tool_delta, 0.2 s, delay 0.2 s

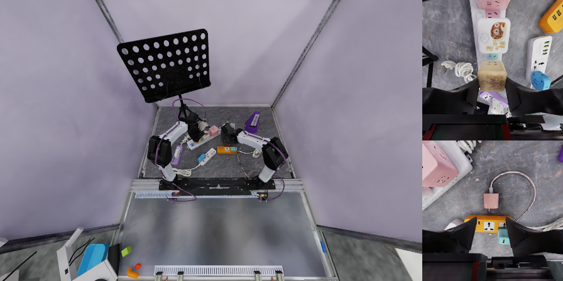R 129 869 465, 0 87 49, 100 0 0, 74. L -124 839 485, 29 94 20, 55 0 -83, 58. Camera 941, -1 88 48, 100 1 0

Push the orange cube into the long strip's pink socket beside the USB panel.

R500500500500500500499 L497502504499499500486
